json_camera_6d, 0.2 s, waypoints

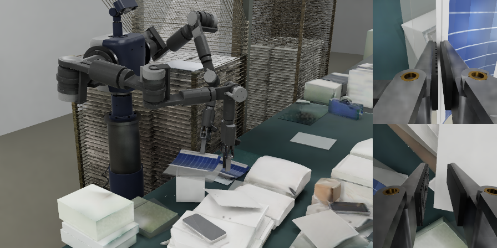R 167 176 1688, 0 94 35, 24 34 -91, 18. L 78 125 1887, -16 98 -10, -32 -15 -93, 3. Camera 951, 0 -94 -34
{"right": {"position": [0.167, 0.176, 1.688], "rotation": [0.971, -0.081, 0.226, 0.240, 0.342, -0.908], "gripper": 0.018}, "left": {"position": [0.078, 0.125, 1.887], "rotation": [0.932, 0.119, -0.341, -0.323, -0.148, -0.935], "gripper": 0.003}}

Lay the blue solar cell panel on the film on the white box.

{"right": {"position": [0.167, 0.176, 1.688], "rotation": [0.969, -0.087, 0.233, 0.249, 0.340, -0.907], "gripper": 0.019}, "left": {"position": [0.075, 0.132, 1.888], "rotation": [0.933, 0.122, -0.339, -0.321, -0.147, -0.936], "gripper": 0.000}}
